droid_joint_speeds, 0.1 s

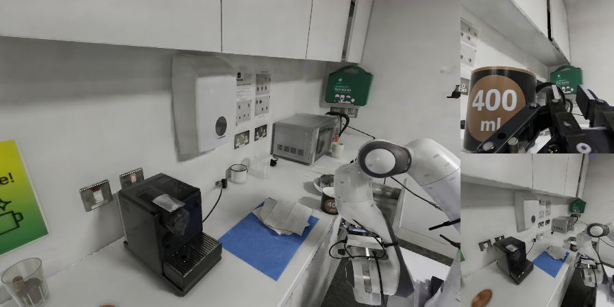R joints -3 50 17 -149 -95 38 22, 159 344 54, 71 39 59, 49 -87 -1, 25. Camera -785 232 600, 71 60 -36, 65 -76 0

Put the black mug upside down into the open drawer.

[0.02, 0.00, -0.02, 0.00, -0.01, 0.02, -0.01, 0.72]
